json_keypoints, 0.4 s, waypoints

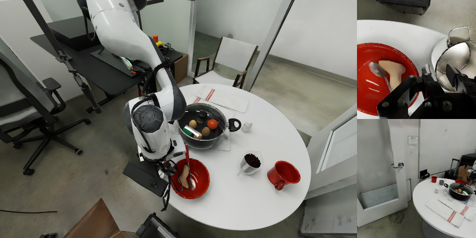R 594 -422 68, -2 2 -100, -99 -16 1, 30. Camera 775 -556 631, -40 53 -75, 79 61 1
{"arm": {"points": [595.6, -424.1, 187.5, 618.2, -417.5, 67.2, 569.1, -425.5, 67.9]}}

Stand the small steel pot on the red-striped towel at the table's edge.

{"arm": {"points": [600.1, -425.2, 177.3, 624.6, -420.8, 57.3, 575.4, -429.2, 57.3]}}
